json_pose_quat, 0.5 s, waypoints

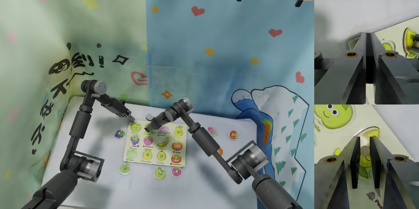R 577 99 27, 25 29 -92, 77 -63 1, 11. L 615 189 24, 0 -50 -86, -26 -84 48, 0. Camera -11 32 1316, 49 2 -87, 7 -100 1
{"right": {"position": [0.577, 0.099, 0.027], "rotation": [0.080, -0.886, -0.421, -0.178], "gripper": 0.011}, "left": {"position": [0.615, 0.189, 0.024], "rotation": [0.258, 0.958, -0.125, 0.034], "gripper": 0.000}}

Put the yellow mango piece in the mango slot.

{"right": {"rotation": [0.079, -0.885, -0.423, -0.178], "gripper": 0.024}, "left": {"rotation": [0.256, 0.958, -0.124, 0.032]}}
